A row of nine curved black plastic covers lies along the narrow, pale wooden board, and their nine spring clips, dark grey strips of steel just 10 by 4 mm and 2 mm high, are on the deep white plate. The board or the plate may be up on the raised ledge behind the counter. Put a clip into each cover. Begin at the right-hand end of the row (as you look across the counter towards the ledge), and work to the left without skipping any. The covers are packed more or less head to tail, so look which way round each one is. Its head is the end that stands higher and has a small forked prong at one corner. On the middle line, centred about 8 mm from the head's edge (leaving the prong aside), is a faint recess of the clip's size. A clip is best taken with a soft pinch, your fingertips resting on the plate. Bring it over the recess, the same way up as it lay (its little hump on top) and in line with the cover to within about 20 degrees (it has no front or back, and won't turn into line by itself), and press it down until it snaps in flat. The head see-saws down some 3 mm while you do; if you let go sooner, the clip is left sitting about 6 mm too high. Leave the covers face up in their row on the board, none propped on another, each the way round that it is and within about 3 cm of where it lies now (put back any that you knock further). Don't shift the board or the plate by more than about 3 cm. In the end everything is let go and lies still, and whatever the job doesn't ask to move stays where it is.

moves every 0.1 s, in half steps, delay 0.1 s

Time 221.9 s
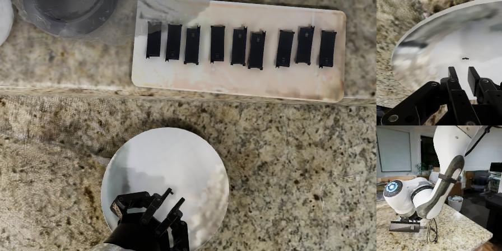C583 R496691242537580548420500561021e527560143

R498514526506504491500
R497514524504502492500
R494512523504502492500
R494510523504500492500
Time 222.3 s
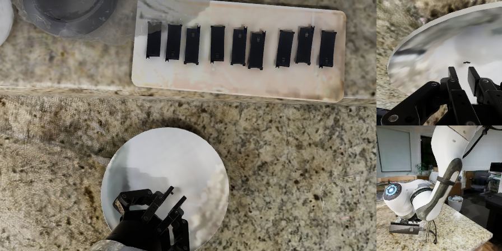C583 R496693242538579548422499563021e526561145

R491506523504500492500
R491504523504500492500
R491502523503500493500
R493502522503500493500
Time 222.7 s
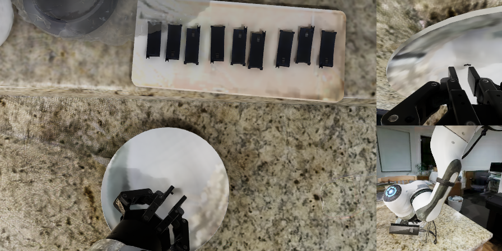C583 R496695243538579548423499563021e525562145

R493502522503500493500
R495502518503500493500
R496502512
R497502507
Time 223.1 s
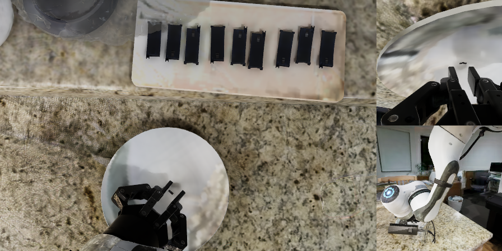C583 R496695245540577549422500563021e523563146

hold
hold
R502498496
R502498496
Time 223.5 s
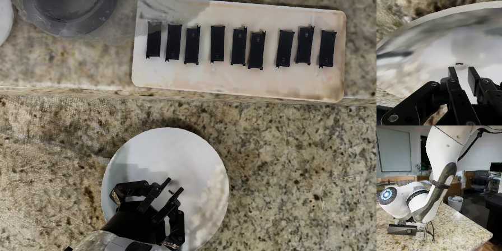C583 R495695246541576550422500563021e522564146

R501498494
R501498494
R501498494
R501498494
R501498494
R501498494
R501498494
R501498494
R501498494
R501498494
R502500496
R502500496
R502500496
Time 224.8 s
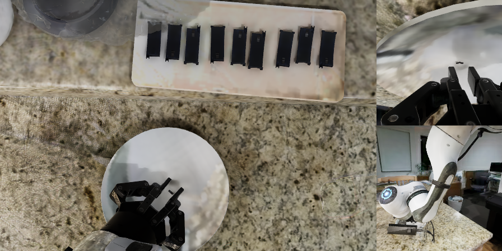C583 R495695246541577550422500563021e522564146

hold
hold
hold
hold
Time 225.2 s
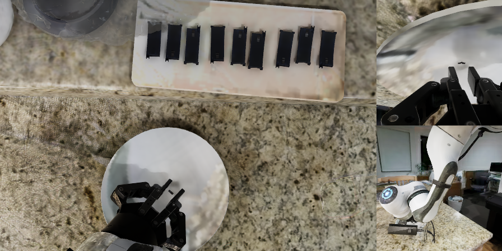C583 R496695245541577549423501563021e523564146

hold
R498504501
R498508501
R498510501
R498514501
R497516502
R497518502
R496520505
R496522505
R496520508
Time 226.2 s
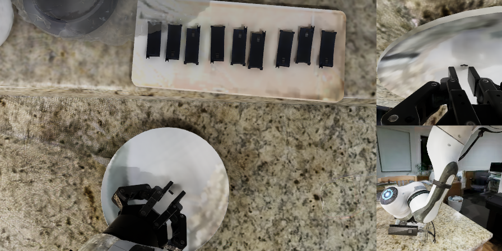C583 R496695244541577549422501563021e522564146

R494518509
R494516509
R494516509
R492516510
R492514510
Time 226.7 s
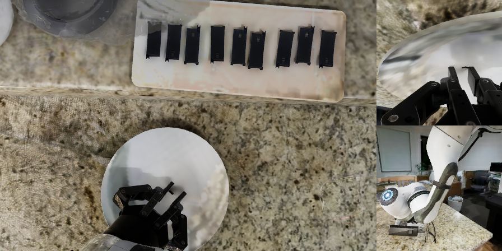C583 R496696244541577549423502563021e522564146

R492512510
R492512510
R500500500500500500500
hold
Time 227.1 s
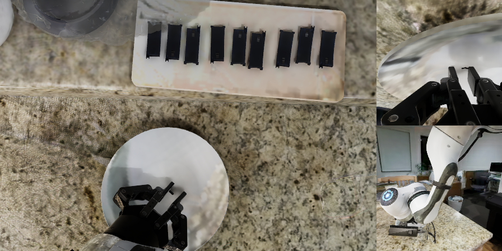C583 R496696244541577549423501564021e522564146

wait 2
R500500500500500500486
R500502500500500500486
R500502500500500500489
hold
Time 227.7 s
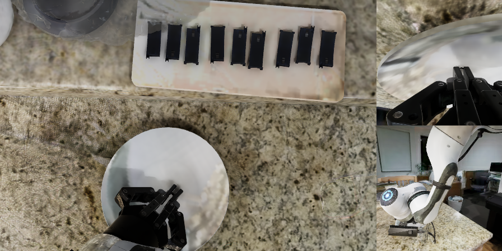C583 R496696244541577549423501564008e522564146

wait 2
R500494500
R500486500498500501500
R500480500491504511500
R497476499481508522500
R496470501470512537500
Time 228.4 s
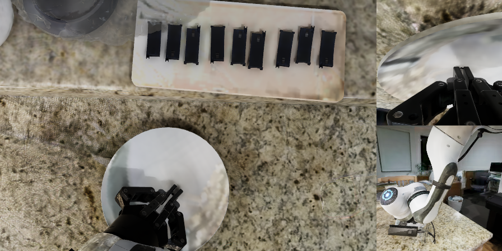C583 R496696244541577548423501564008e522564146

R496466501463512549500
R495464503457514558500
R495462503454516565500
R493466500451516570500
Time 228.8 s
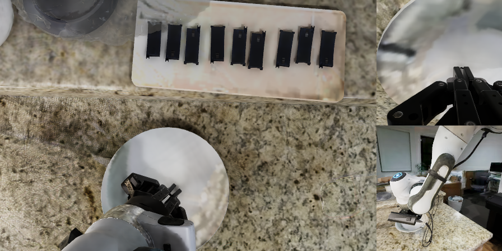C583 R495695244523594526431497573008e531562149

R489470498449516571500
R486476497449516571500
R482480495446516570500
R475486495449516568500
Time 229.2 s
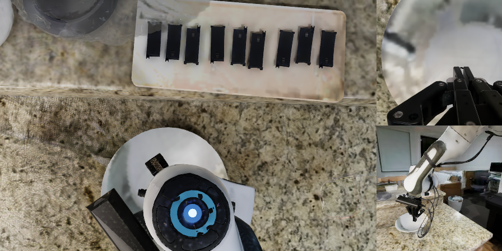C583 R496693244493600503441493581008e540561153

R470492499451514567500
R470498501457512561500
R470500501460510556500
R472502505472506541500
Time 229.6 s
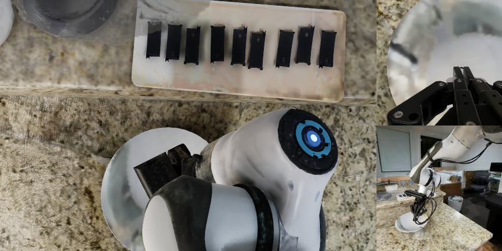C583 R495693243457588480453498588008e548565161

R473500504481502530500
R475498502489498519500
R476492500493498512500
R479490497497496509500
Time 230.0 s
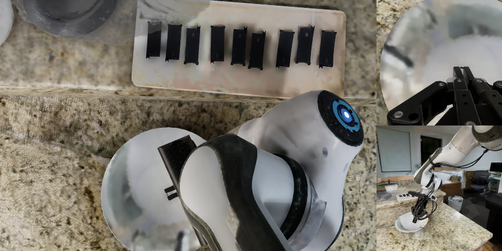C583 R494695243446580474456500590008e551570167

R483490497497496507500
R486490497497498507500
R489492498497498507500
R490490500497498507500
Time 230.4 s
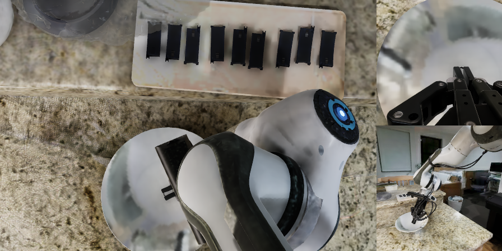C583 R493696243445579473456500590008e551571168

R490490500497498507500
R490488500499498506500
R490488500499498506500
R490488500499498506500
R490488500499498506500
R492488498499496506500
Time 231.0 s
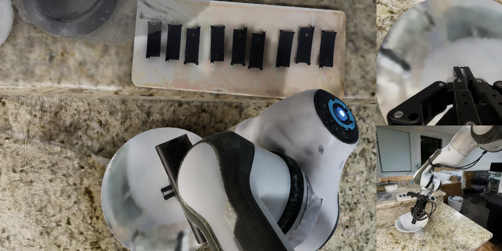C583 R493696243445579473456500590008e551572168

R494492499
R497494499
hold
hold
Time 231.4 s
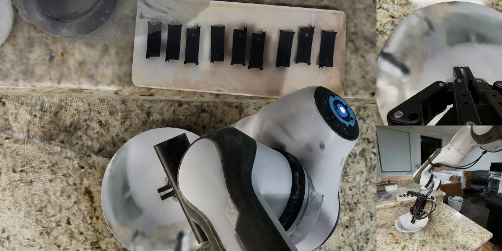C583 R491695243444578472455500589008e551572168

hold
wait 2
R518502502
R532502505
R553500510500500500513
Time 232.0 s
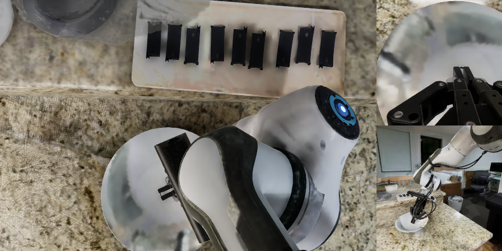C583 R491695243443577472455500589008e551572168

R568496514500500500513
R567484513499500498511
R558474511
R541466506
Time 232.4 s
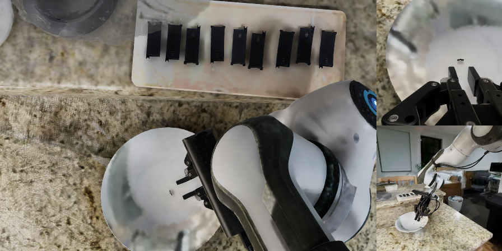C583 R499694245442577472456499590021e554572168

R527460501
R517468493501496494500
R513478491501496494500
R512488489500498493500
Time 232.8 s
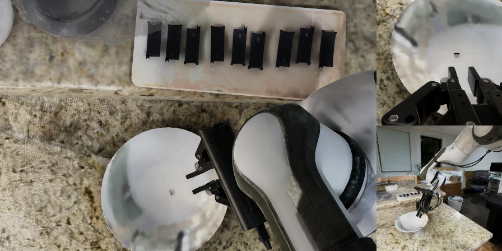C583 R503690248441576472456499590021e556571168

R514494488500498493500
R513496487500498493500
R513496487500498493500
R511494488500498493500
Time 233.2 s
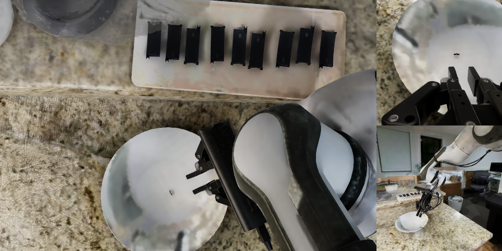C583 R503689248441576472456499590021e556571168

R509494489
R505496489
R503498491
R501502494
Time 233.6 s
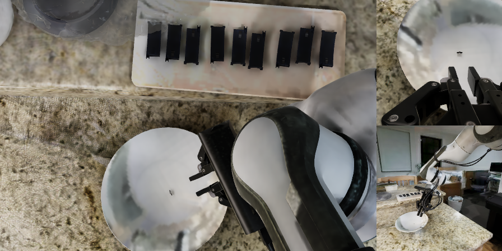C583 R505689247443577472455499589021e556570167

hold
hold
R499502503
R499502506
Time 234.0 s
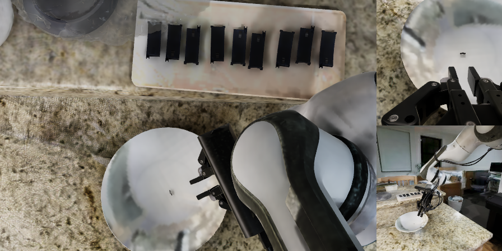C583 R505688246444577471455500589021e556569166

R499502506
R499502506
R499502506
R499502506
R499502506
R499502506
R499502506
R499502506
R498502504
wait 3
R497498502502500499505
R496496501501500497505
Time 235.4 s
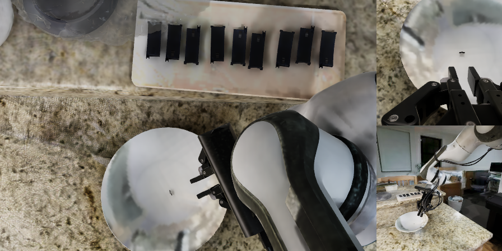C583 R505689246444578472455500589021e556569166

R491496501508500483505
R487494499515500468500
R481492493526498449500
R477490484532498437500
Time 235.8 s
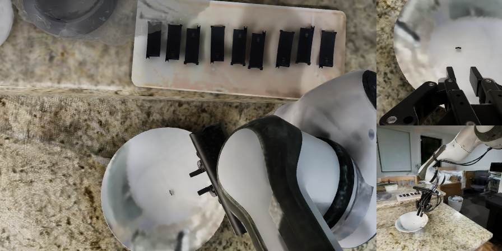C583 R505690248451584475455500590026e553568165

R477490477537498426500
R481490472541500421500
R485494471544500419500
R486500473544500419500
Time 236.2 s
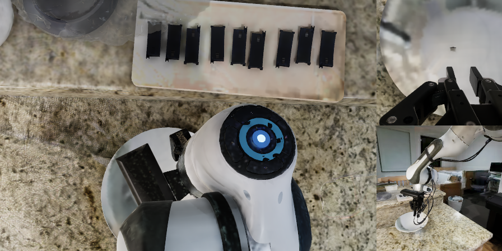C583 R500689248487599492454501589026e543563157

R489504476544500422500
R490508482542500423500
R494510487536502432500
R500514493531502435500
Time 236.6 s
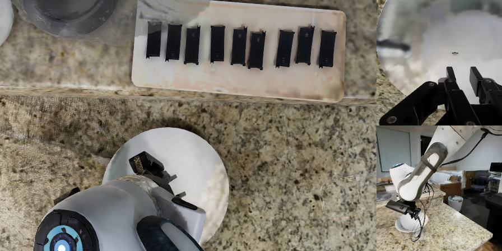C583 R496689245528595516453499588026e532562151

R503514505522502451500
R506514513515502465500
R508514516507504478500
R513512515503504486500
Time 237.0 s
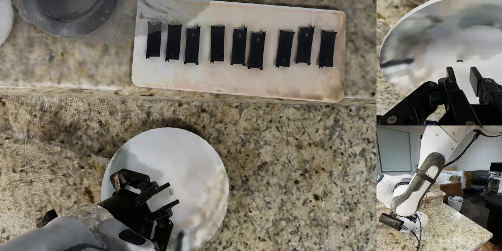C583 R494692243547584527453498588026e523566150

R513510513500502490500
R513510508500502490500
R511510505499500491500
R508510504500500493500
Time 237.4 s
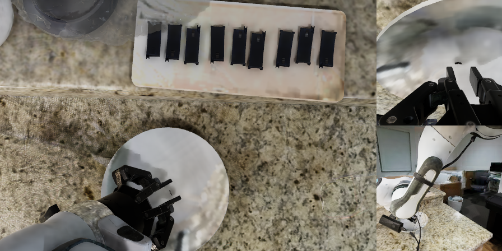C583 R494694244549583527454498589026e521567151

R508506504500500493500
R508504504500500493500
R505502504500500493500
R505502504498500494500
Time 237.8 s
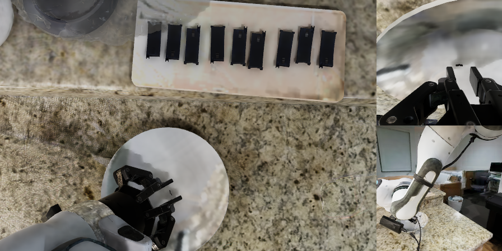C583 R495695244550582527454499589026e521568151

R505500504498500494500
R507500503
R506500501
hold
hold
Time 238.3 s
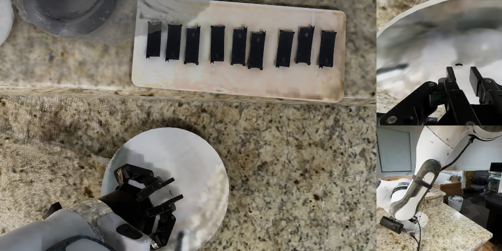C583 R495695245552581527454499589026e520569152

hold
hold
hold
hold
